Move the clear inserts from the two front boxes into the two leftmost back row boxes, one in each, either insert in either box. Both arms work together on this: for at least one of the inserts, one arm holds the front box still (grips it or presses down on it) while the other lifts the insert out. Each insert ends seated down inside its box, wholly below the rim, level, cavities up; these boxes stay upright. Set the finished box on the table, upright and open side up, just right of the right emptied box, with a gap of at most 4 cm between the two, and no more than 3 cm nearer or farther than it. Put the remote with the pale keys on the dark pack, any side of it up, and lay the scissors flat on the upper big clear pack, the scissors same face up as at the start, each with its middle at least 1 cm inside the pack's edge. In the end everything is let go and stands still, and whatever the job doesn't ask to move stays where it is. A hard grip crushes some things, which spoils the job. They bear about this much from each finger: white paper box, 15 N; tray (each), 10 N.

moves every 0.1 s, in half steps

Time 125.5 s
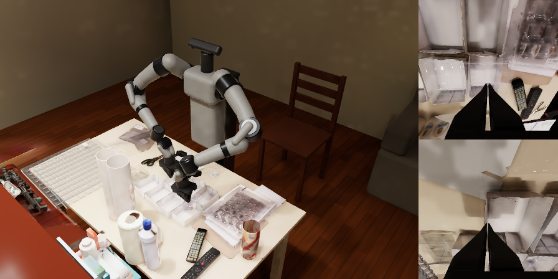C534 R450807612500600500579500439001e404711675 L476793552520598498579482441002e540698556

L500508494502514499500
L499510493500514500500
L500512494498510501500
L500512497498506501500
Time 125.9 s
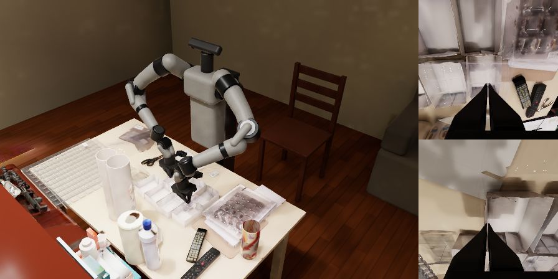C534 R450807612500600500579500439001e404711675 L476794552521598496573482434002e538699556

L500514497
L499514498
L497516497
L499514498
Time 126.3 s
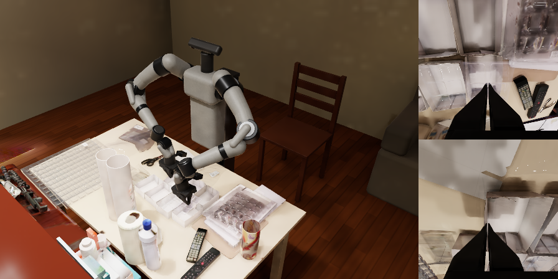C534 R450807612500600500579500439001e404711675 L476796551521598496573482434002e537701556

L496510495
L493508492
L492508491
L495508494498500501500
